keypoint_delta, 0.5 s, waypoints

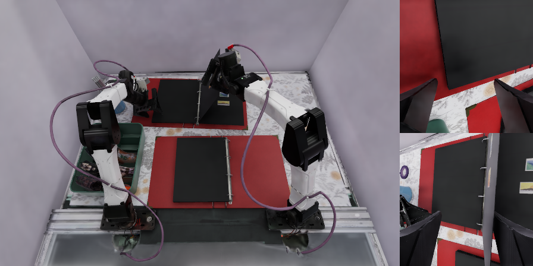R 28 645 627, -34 55 77, 86 51 2, 66. L -238 804 598, 43 84 32, 90 -43 -7, 80. Camera 852, -2 86 52, 100 2 0

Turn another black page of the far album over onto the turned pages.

R519496514526497519521487508 L548417457520416562548472548
